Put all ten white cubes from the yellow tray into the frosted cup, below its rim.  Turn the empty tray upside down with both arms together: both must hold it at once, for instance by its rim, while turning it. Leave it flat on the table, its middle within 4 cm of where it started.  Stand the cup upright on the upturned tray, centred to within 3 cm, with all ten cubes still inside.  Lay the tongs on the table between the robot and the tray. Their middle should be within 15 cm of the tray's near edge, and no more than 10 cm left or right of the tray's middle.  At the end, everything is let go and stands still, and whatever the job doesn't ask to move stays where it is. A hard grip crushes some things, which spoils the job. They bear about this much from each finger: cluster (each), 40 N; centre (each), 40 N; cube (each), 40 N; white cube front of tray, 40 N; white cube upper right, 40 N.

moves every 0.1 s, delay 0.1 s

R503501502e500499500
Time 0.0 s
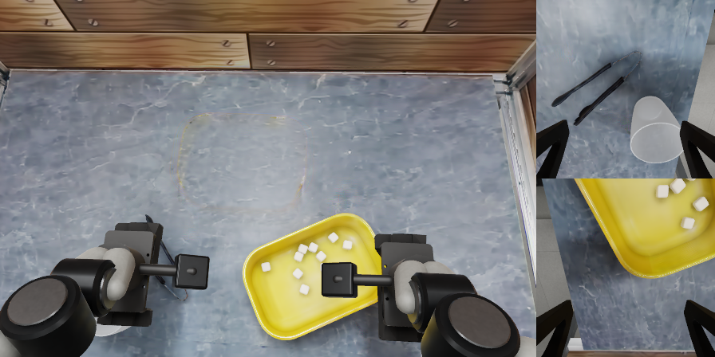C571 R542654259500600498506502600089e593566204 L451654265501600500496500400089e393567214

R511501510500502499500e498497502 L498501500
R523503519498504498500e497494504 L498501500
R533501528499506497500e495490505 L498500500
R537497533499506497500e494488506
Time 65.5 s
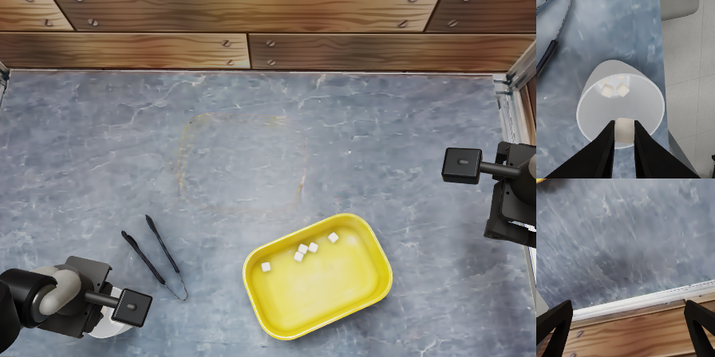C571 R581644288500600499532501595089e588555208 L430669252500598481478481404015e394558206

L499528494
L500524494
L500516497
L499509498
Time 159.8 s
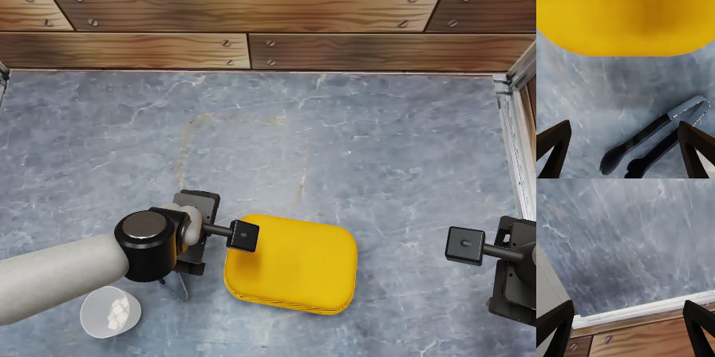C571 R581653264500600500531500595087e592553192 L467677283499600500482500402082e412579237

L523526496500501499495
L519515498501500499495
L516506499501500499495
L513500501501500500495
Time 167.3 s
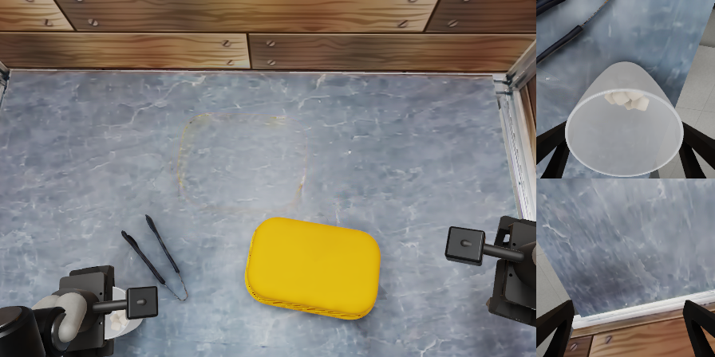C571 R581653264500600500531500595087e592553192 L431668253501600500512499401081e394557204

L495462501
L495467500
L496482499
L497494499
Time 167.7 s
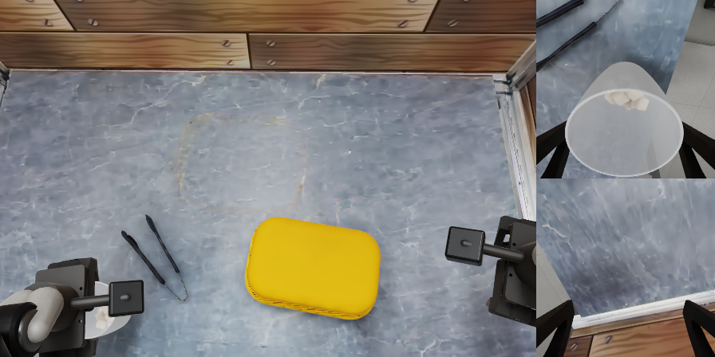C571 R581653264500600500531500595087e592553192 L430655254501600501512501401081e394551197

L497501498
L497501497
L497501497
L498501498
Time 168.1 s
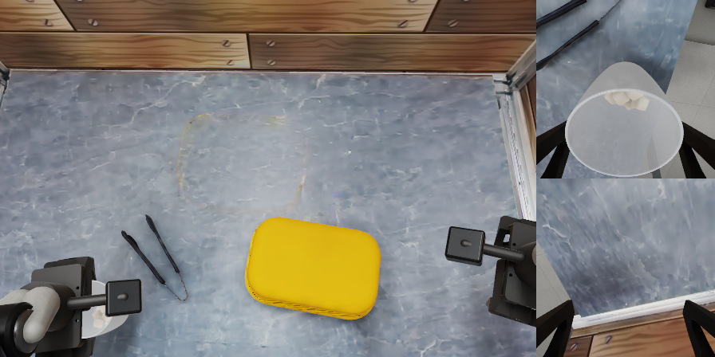C571 R581653264500600500531500595087e592553192 L430655254501600501512500401081e394550196

hold
hold
L501500502500501500500e500500503
L507500507499503500500e501502509
L515500515500506500500e502504519
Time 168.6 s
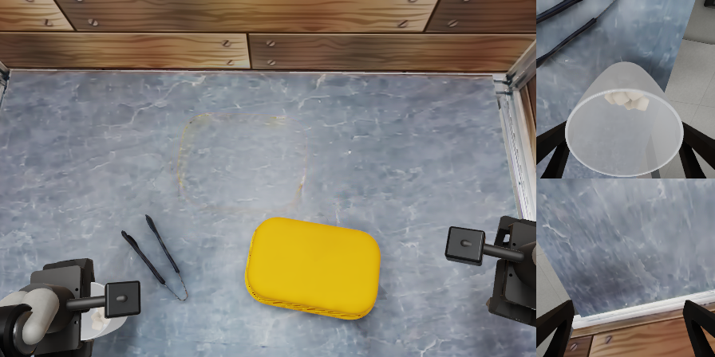C571 R581653264500600500531500595087e592553192 L430656253500600499512499401081e395551198

L525500524500510500500e505505529
L533500530501513500500e508506537
L542498535501516499500e513506543
L551497536501518499500e519506547
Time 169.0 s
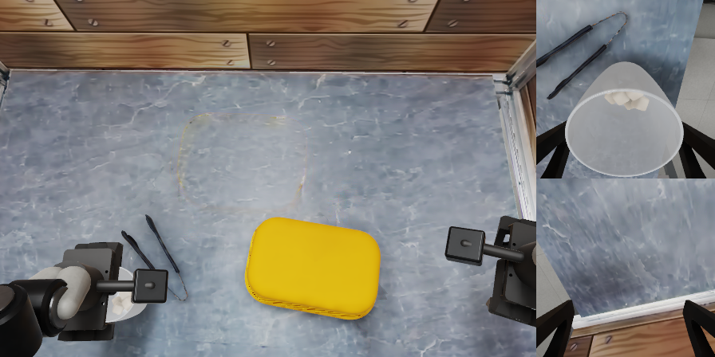C571 R581653264500600500531500595087e592553192 L439657260500600498499498400081e397553208

L560494536501519499500e525506549
L569493533501520499500e531505550
L574492528501520499500e537504548
L579491522501520499500e542503545
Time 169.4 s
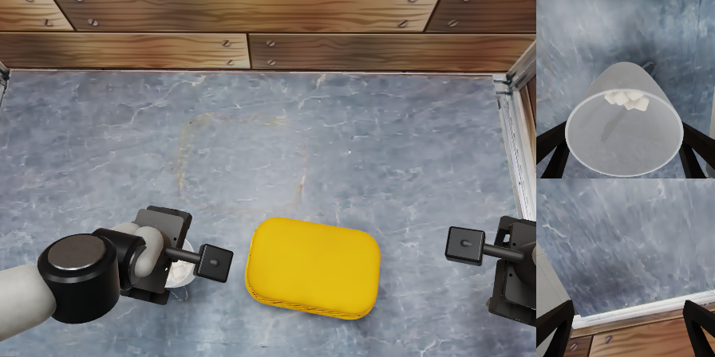C571 R581653264500600500531500595087e592553192 L465655274499600499471499404081e410555227

L581489516501520499500e546502540
L581489509501519499500e548501535
L578489502500518499500e548500528
L572489496500516499500e546500522
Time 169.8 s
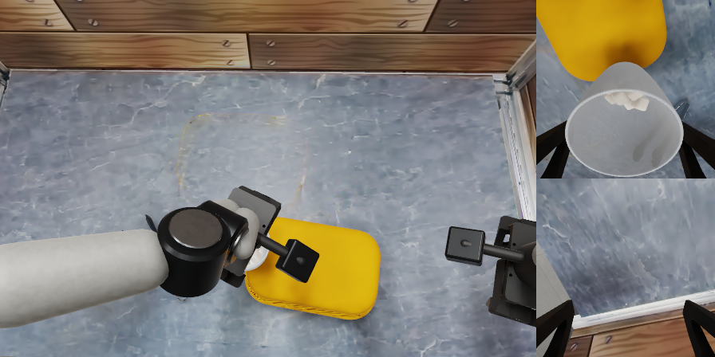C571 R581653264500600500531500595087e592553192 L494652277499600500448499414081e427556241

L563490493500514499500e541499516
L553491491500511499500e535499511
L540493492500508499500e527499507
L526495495500505499500e517499504
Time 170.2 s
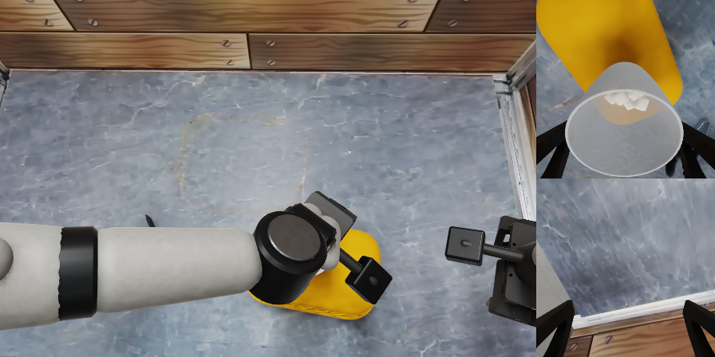C571 R581653264500600500531500595087e592553192 L512650274499600500437499423081e440556245

L512496498e507499502
L506497499
L504497500
L504497501
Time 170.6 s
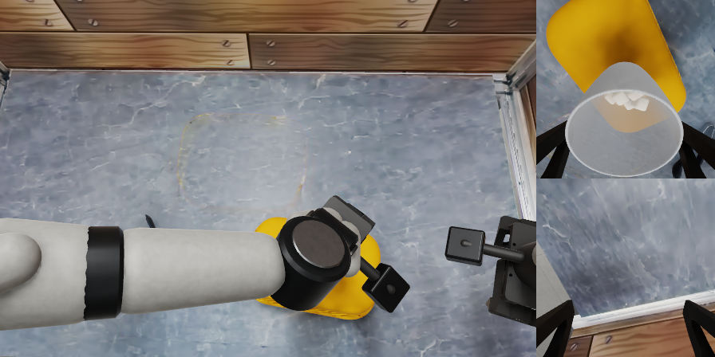C571 R581653264500600500531500595087e592553192 L516649272499600500434499425081e444556246

L504497500
L504497500
L503498500
L502499500
hold
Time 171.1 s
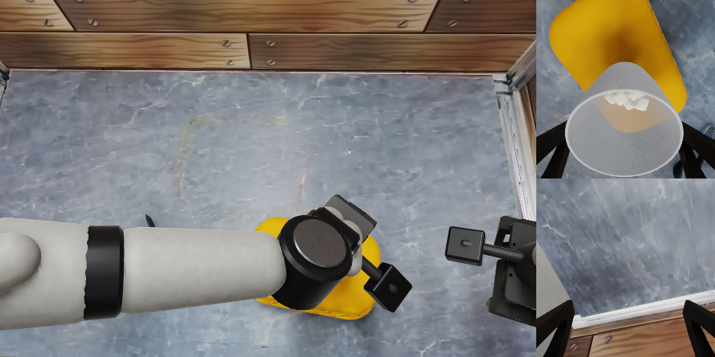C571 R581653264500600500531500595087e592553192 L517649272500600500434500425081e444556246

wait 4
L500507500
L500515500
L500520499
L498521498
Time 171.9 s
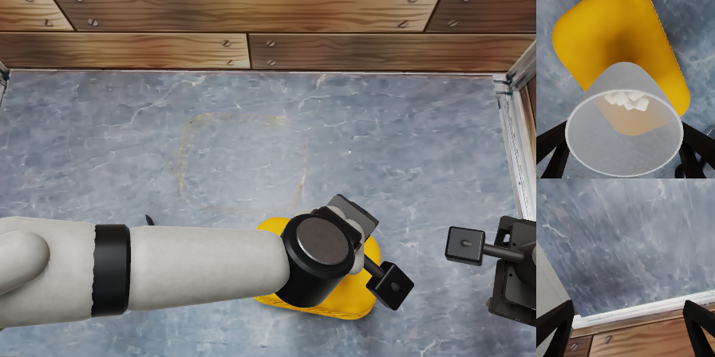C571 R581653264500600500531500595087e592553192 L518652273500600499434500424081e445558247

L499515499
L499510500
L499508500
L498508500
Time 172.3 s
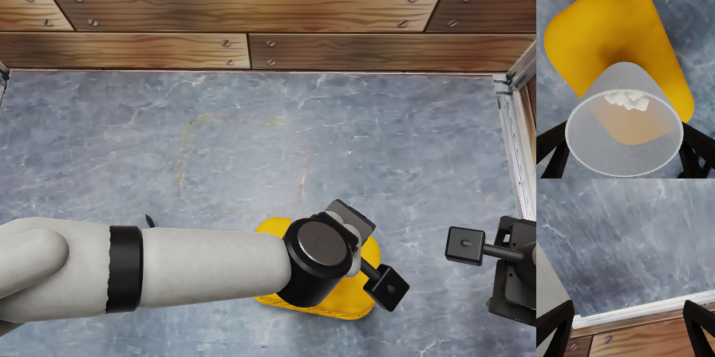C571 R581653264500600500531500595087e592553192 L518655273501600499434500425081e445561248

L498507500501501501514
L498505500501501500509
L499503499500500500507
L498503499
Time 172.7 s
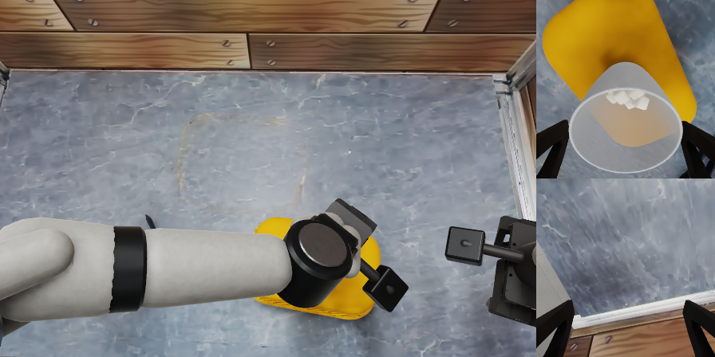C571 R581653264500600500531500595087e592553192 L518656273501600500434500425088e446561248

L497504499
L497504499
L498492499
L499480500
L490467501
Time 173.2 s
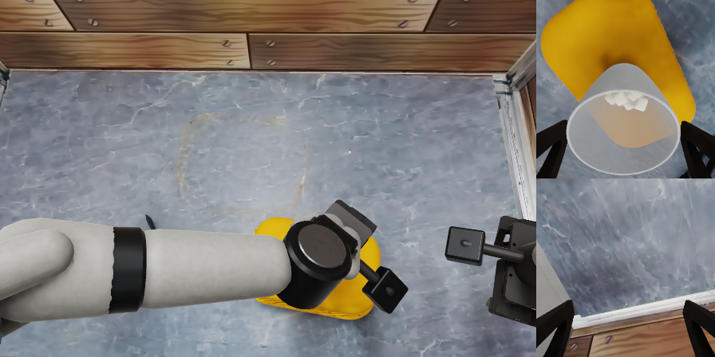C571 R581653264500600500531500595087e592553192 L518655272500600499434500425088e445560247

L483458503
L470462503
L463466503
L458469502
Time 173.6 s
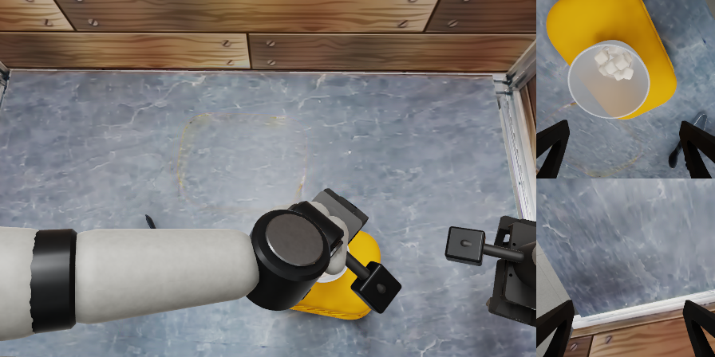C571 R581653264500600500531500595087e592553192 L508640272500600499433500426088e436549241

L458468502
L463472502
L468475502
L482486500
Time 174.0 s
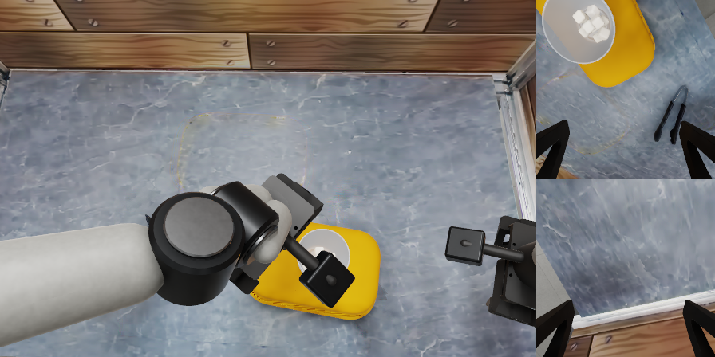C571 R581653264500600500531500595087e592553192 L495630274500600500434500425088e426542233

L493494500
L500499498
L500500498
L500500498
L500499498
hold
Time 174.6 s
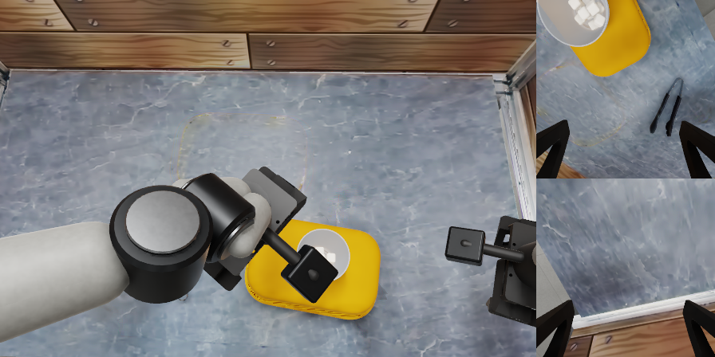C571 R581653264500600500531500595087e592553192 L492628275500600500434500424088e423540229

hold
hold
hold
L500501502500501499500e499501500
L498504507500502497500e495506502
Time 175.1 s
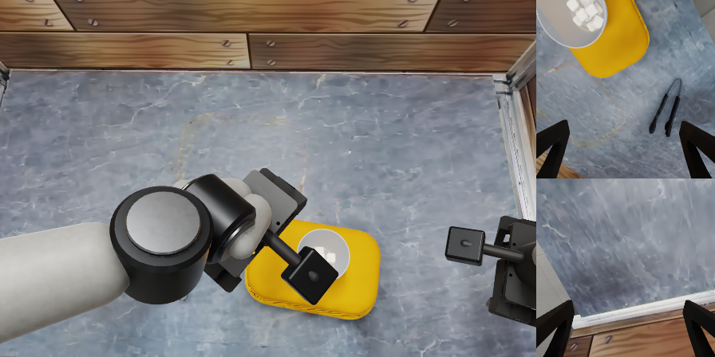C571 R581653264500600500531500595087e592553192 L492628274500600499433500425088e422541230

L495509515500502495500e490513503
L487515524500501493500e485520505
L482521527499502491500e482525504
L474528526498503490500e479529503
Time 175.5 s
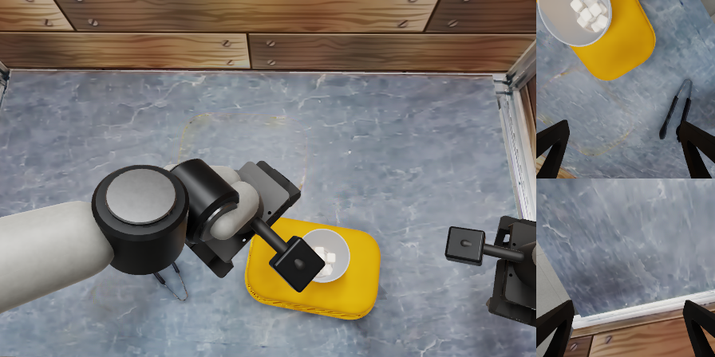C571 R581653264500600500531500595087e592553192 L490633280509600497429504429088e418547231

L465536523498503491500e478533501
L457543516497503492500e477534499
L451549507495503493500e478535497
L446553498494502495500e480534494
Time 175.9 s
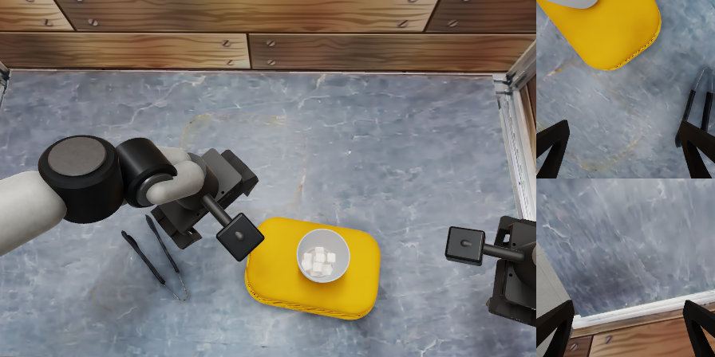C571 R581653264500600500531500595087e592553192 L475648287520598491425509434088e410559231

L445554488494502496500e481532492
L447552480493503497500e483529491
L451547475493503498500e486525491
L458539474493502498500e489521491
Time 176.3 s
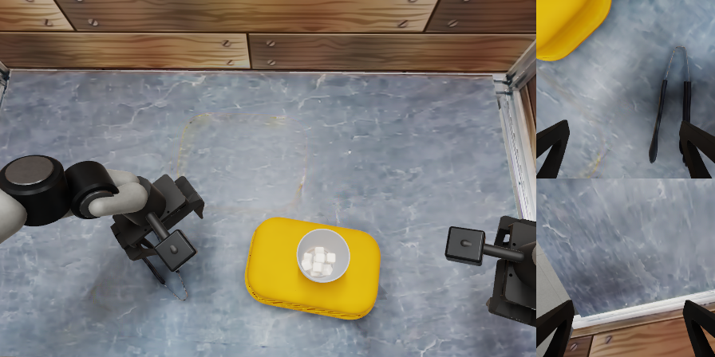C571 R581653264500600500531500595087e592553192 L454667281523595480422506438088e404570229

L468529478495501499500e492515493
L480518487497500500500e495509495
L492507495e498504498
L497501501
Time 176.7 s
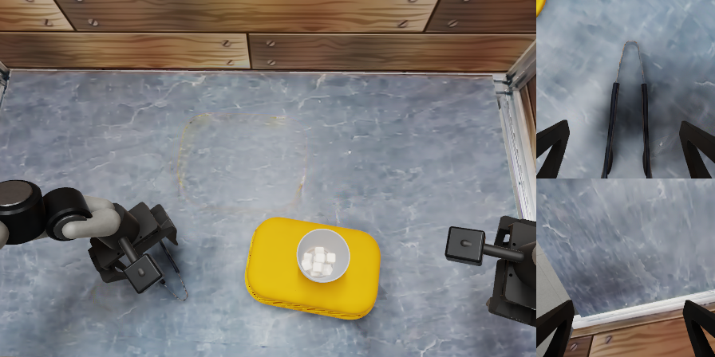C571 R581653264500600500531500595087e592553192 L446675275523594474421503439088e401575227

L497501502
L497501502
L497500502
L498500502
L498501502
L498501501
hold
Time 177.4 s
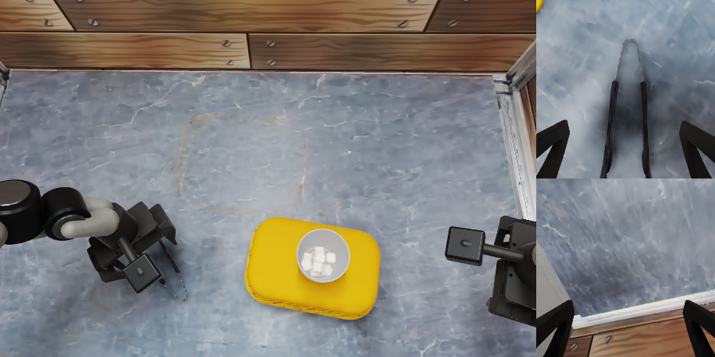C571 R581653264500600500531500595087e592553192 L446675275523594474421503439088e401575227

hold
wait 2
L500509499500500500495
L500518498500501500495
L500528497500501500492
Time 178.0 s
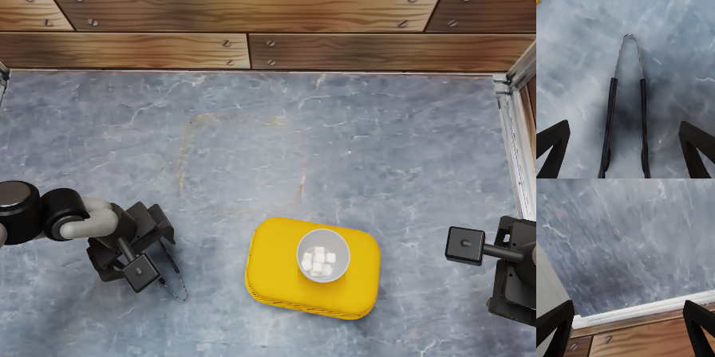C571 R581653264500600500531500595087e592553192 L443678275522594475421502438084e402577227

L505529498500501499492
L505524498499501499492
L504519499499501499495
L504516501
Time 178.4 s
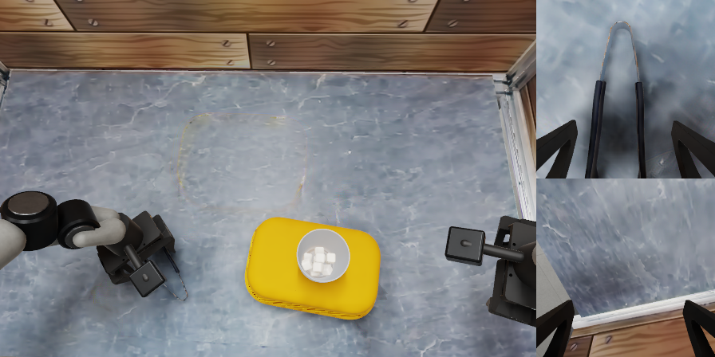C571 R581653264500600500531500595087e592553192 L444687274522594475421502439075e403583229

L505511501
L505505499
L504502501
L502501502501500499495
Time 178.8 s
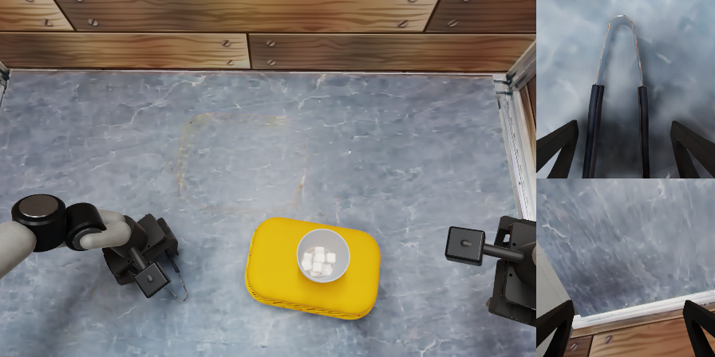C571 R581653264500600500531500595087e592553192 L444691274523594474421502439074e404586230

L503500501500500499495
L502500500500501500492
L502500500500500500492
L502499500500500500492
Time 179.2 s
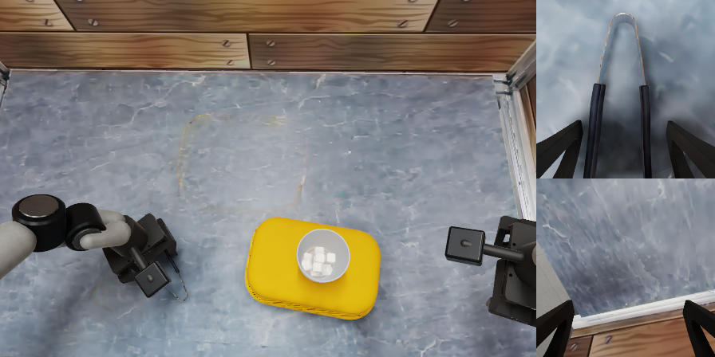C571 R581653264500600500531500595087e592553192 L444691275523594475421503439063e404586230

L502499500500500500492
L501500500500500500492
L501500500500500500492
L501500500500500500492
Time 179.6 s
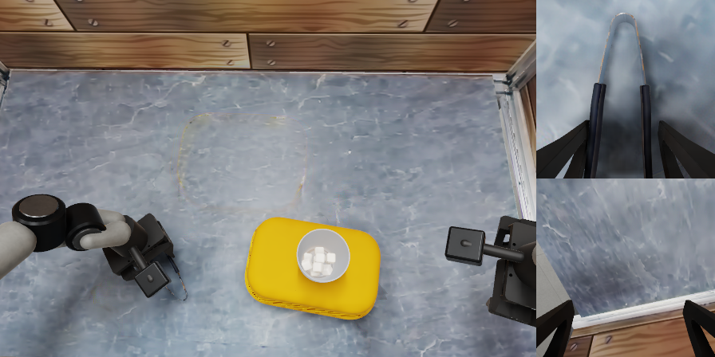C571 R581653264500600500531500595087e592553192 L444691275523594475421503439051e404586230

L500500500500500500492
L500500500500500500492
L500500500500500500492
L500500500500500500492
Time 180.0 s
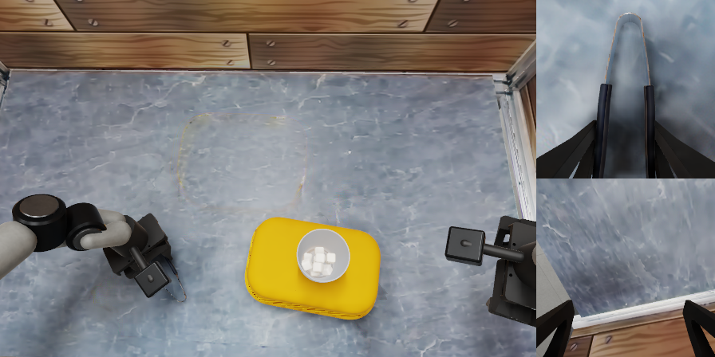C571 R581653264500600500531500595087e592553192 L444691275523594475421503439041e404586230

L500500500500500500492
L500500500500500500492
L500500500500500500492
L500500500500500500492
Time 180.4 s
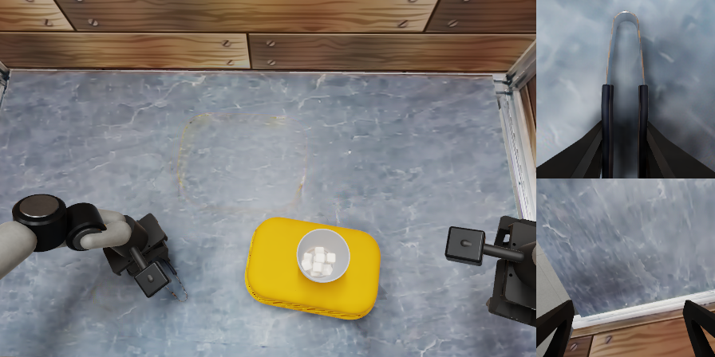C571 R581653264500600500531500595087e592553192 L444691275523594475421503439028e404586230

L500500500500500500492
L500500500500500500492
L500500500500500500492
L500500500500500500495
